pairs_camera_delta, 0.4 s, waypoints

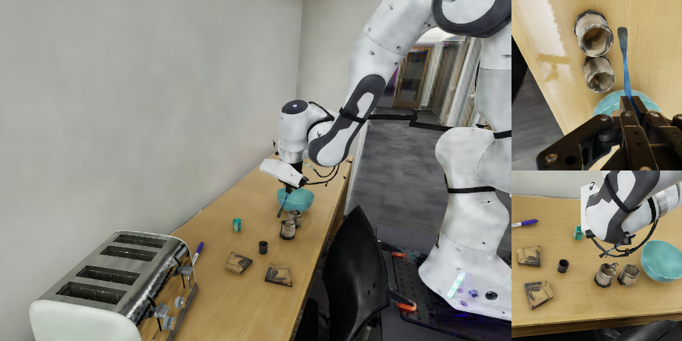R 121 68 968, 5 70 71, -82 -38 43, 7. Camera 607, 2 -93 -37

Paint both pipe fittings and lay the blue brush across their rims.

position x=+4 y=+5 z=+0 rotation rx=-0.4 ry=-1.2 rz=+1.6 grip=-7
